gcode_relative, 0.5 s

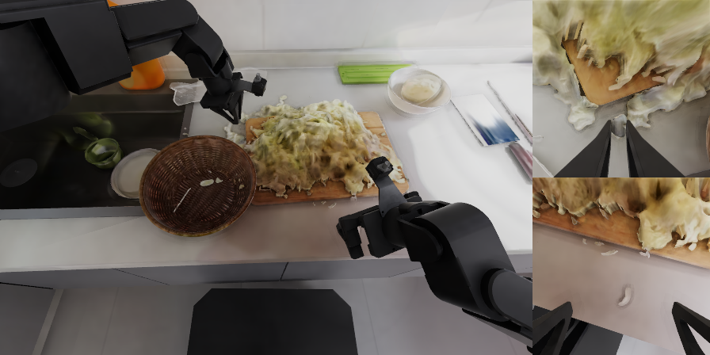R 369 -159 62, 41 15 -90, 35 -94 0, 99. L 636 103 49, -7 -25 -97, -96 27 0, 15. Base. Camera 219 25 483, 50 0 -87, 1 -100 0

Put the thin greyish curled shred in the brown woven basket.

T2 G91 G1 X-13.8 Y7.1 Z44.5 A-2.8 B1.0 C7.1 S9.9
M100 (base) 0.0 0.0 -0.1
